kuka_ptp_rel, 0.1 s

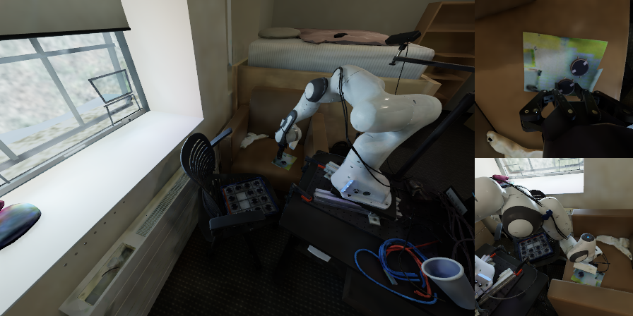R joints -45 82 3 -84 -11 166 -41, 443 -391 -270, 0 -1 -100, -10 100 -1, 45. Camera 117 684 618, 44 -63 -65, -82 -57 0

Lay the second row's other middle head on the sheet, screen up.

PTP_REL {A1 -0.05, A2 0.07, A3 0.03, A4 0.05, A5 -0.02, A6 0.02, A7 -0.03}
GRIP(26.3)
